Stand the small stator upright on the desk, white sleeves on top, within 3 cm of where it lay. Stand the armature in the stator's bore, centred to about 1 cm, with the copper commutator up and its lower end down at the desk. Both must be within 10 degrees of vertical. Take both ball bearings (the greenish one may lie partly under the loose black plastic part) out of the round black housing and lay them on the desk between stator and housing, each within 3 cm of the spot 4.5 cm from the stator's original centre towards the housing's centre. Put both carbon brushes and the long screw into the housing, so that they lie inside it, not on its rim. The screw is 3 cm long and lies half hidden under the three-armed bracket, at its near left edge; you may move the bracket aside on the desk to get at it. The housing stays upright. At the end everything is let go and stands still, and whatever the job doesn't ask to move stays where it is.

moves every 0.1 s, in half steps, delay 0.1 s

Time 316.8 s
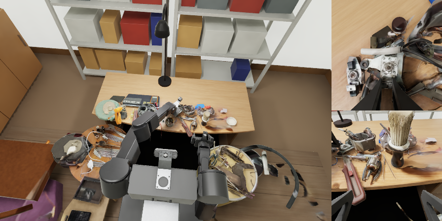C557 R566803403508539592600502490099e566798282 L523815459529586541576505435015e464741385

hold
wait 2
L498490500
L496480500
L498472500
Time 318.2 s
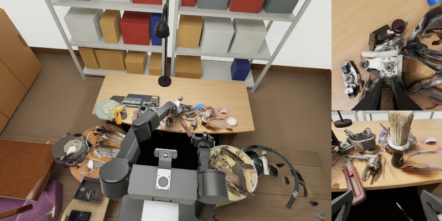C557 R566803403508539592600502490099e566798282 L524813459528587541576506436015e464740385

L506502503
L510502501
L512506499
L510504499
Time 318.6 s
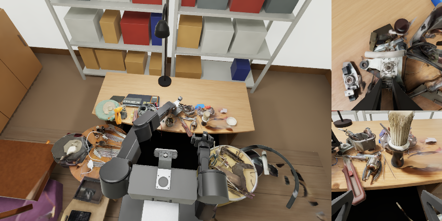C557 R566803403508539592600502490099e566798282 L523814460528587542577506436015e466740385

L508502497
L506502498498500500527
L506502498498500500527
L506500498500498498522
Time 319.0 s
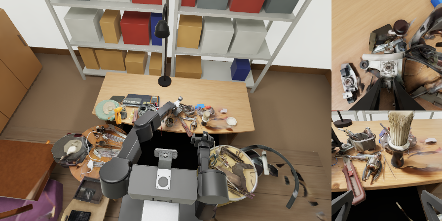C557 R566803403508539592600502490099e566798282 L524815460528587541577506436028e468740385

L504498500
L504500498
hold
hold
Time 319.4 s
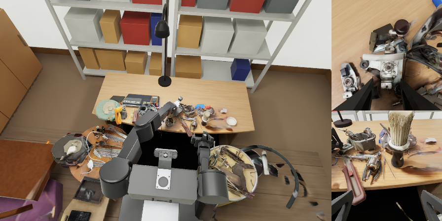C557 R566803403508539592600502490099e566798282 L524815460527587542577506437040e468740384

hold
hold
hold
hold
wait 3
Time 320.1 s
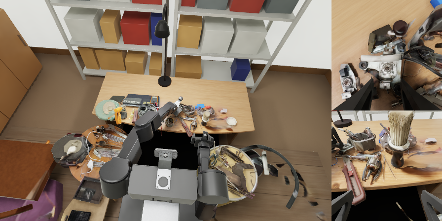C557 R566803403508539592600502490099e566798282 L525815460528586542577506436040e468740385

hold
L487496491492498505500
L477494484487496507500
L487492491492498501500
L493492491490492501500
L497490484484484505500
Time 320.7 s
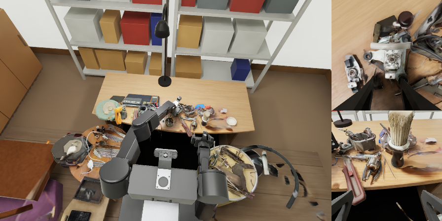C557 R566803403508539592600502490099e566798282 L520814458522591535580504440040e464740385

L505490490488480501470
L509494493494476497470
L515500493498476496484
L525504490500480496500
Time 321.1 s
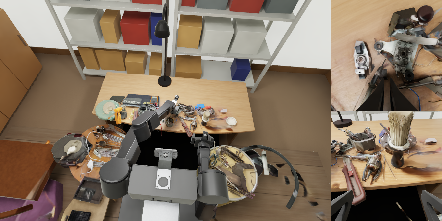C557 R566803403508539592600502490099e566798282 L516813458515593534589503455008e464740385

L529514486500486496500
L525522484500488496500
L511524487498492498500
L503526492
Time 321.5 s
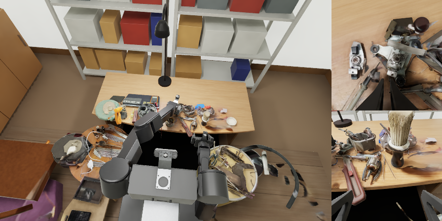C557 R566803403508539592600502490099e566798282 L521813458514591538593501463009e467741384

L496522496
L496516494
L500510494
L500510494
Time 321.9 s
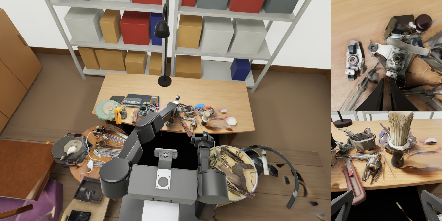C557 R566803403508539592600502490099e566798282 L521815458514591538593501464009e469741384

L500510494
L501510494
L501508494
L501506494
L500504498
hold
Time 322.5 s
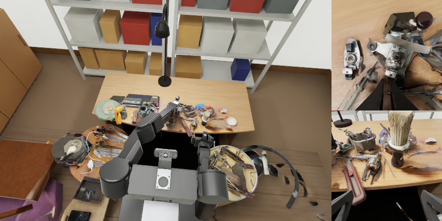C557 R566803403508539592600502490099e566798282 L521816457514592537593501464009e470742383

hold
hold
hold
L502506500504500498500
L504512500508500497500
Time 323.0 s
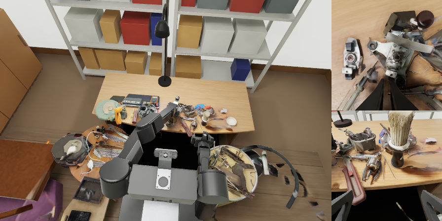C557 R566803403508539592600502490099e566798282 L521816457514592538593501465009e470742383

L502516496
L498516496
L498510502
L498512502
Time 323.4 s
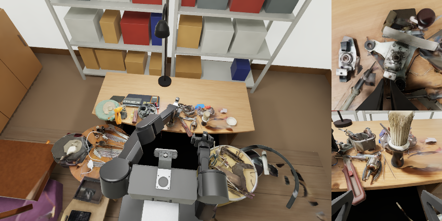C557 R566803403508539592600502490099e566798282 L521819457515591540594500465009e470743383

L496514502
L494510502
L490508501
L490508499
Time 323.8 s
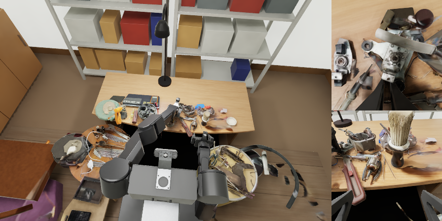C557 R566803403508539592600502490099e566798282 L523820457516590541593500464009e473743382

L490508499
L490508499
L490508499
L490508499
L490508499
L490506499
L494506499
L496506498
L496506498
L494506499
L492506499
L494506499
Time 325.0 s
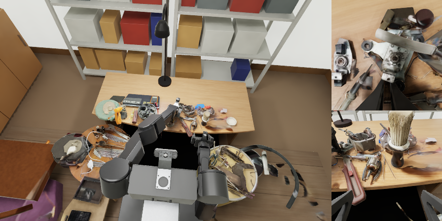C557 R566803403508539592600502490099e566798282 L523820457516590540593500464009e473743382

L498506498
L496506498
L492506499
L494506499
L498506496
L494504499
L494504499
L494506499
L494510499
L494510499
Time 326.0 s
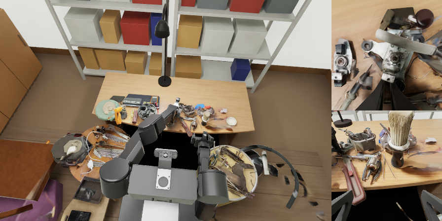C557 R566803403508539592600502490099e566798282 L523820457516590540593500464010e473743382

L490510499
L488510497498498502491
L492510497498498500491
L490510497
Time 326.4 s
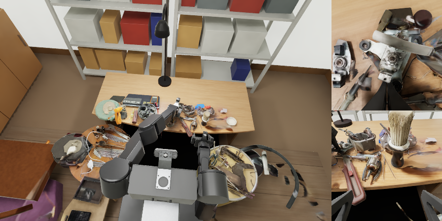C557 R566803403508539592600502490099e566798282 L523820457516590540593500463001e473742382

L488510499
L488510499
L482508498496498502500
L478508496494498502500
L474504496492498505500
L472500498492498505500
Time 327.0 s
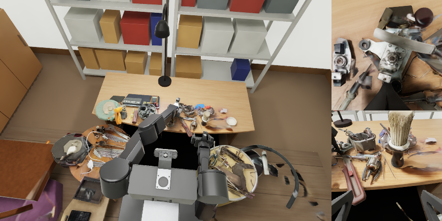C557 R566803403508539592600502490099e566798282 L522820457515591538593500464000e473742382

L482484501
L484474505498500500500
L497458508
L517440507504506498500
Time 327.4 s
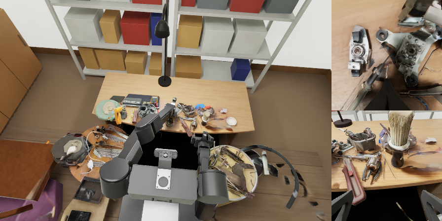C557 R566803403508539592600502490099e566798282 L514820456510594533595501468000e468743383

L537444505506510496500
L541454509507510493500
L533464507508508495500
L529464508508506495500
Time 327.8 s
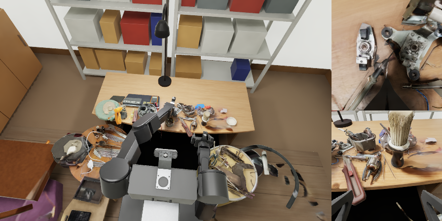C557 R566803403508539592600502490099e566798282 L514818455510594532595501468000e464743384

L529464510506506496500
L523466512506506498500
L517472511506504498500
L515480507
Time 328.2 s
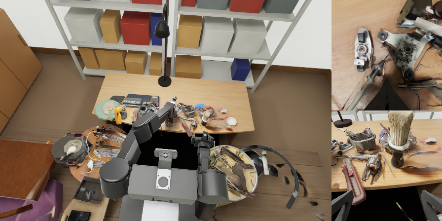C557 R566803403508539592600502490099e566798282 L516816456511594533594500466000e464743384

L512490501
L504496502
L504496502
L502496502
hold
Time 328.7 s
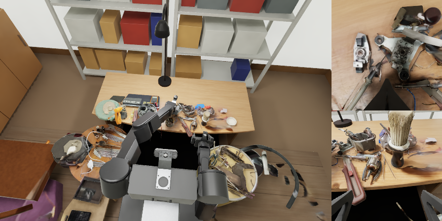C557 R566803403508539592600502490099e566798282 L517814456513593534594500465000e464742384

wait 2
L494504502498512500500
L486508503498522500500
L471510508500512504500
L459516513499506506500
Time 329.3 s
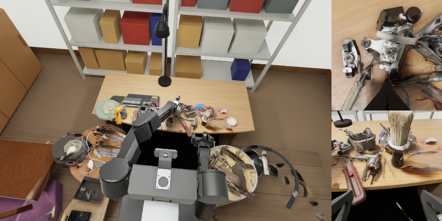C557 R566803403508539592600502490099e566798282 L520813455518593532589498454000e464741385

L467518509498508504500
L469516511498504504500
L476518506
L473522508498494504500
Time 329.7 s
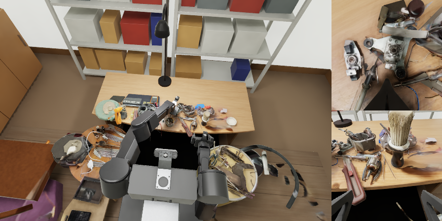C557 R566803403508539592600502490099e566798282 L517815456520593530585499447000e463741385

L480520504
L490514499
L496510498
L496510498
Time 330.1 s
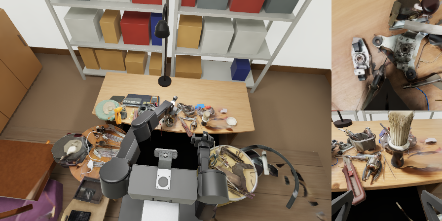C557 R566803403508539592600502490099e566798282 L515817457519593531586499449000e463740385

L494508499
L492508499
L494506499
L494506499
